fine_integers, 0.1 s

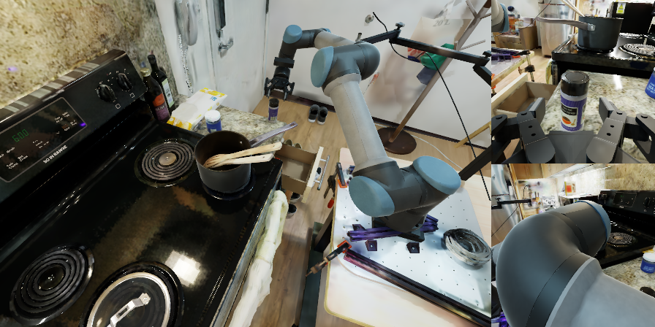R 553 -326 256, -16 95 -27, 98 19 6, 65. Camera 315 551 845, 26 -59 -76, -91 -41 0
55283,-32556,25574,-12225,-15420,-9949,6492

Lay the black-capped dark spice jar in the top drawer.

54681,-33140,23631,-12886,-14168,-10381,6480
